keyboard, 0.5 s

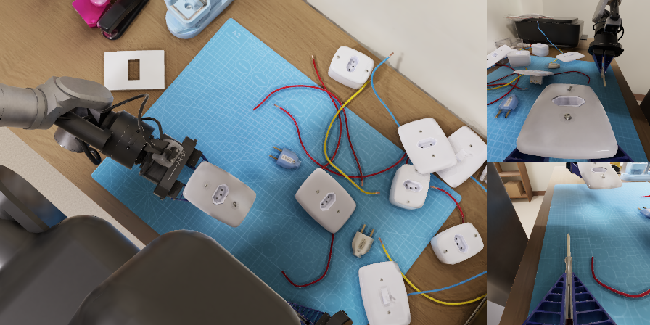R 86 1095 -83, -69 42 59, 64 -1 76, 10. L -49 1045 127, 86 17 -49, -48 -6 -87, 37. Camera 1127, 0 98 18, 100 0 0

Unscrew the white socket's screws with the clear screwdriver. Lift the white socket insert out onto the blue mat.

R> f16 x10 L> w1 x17
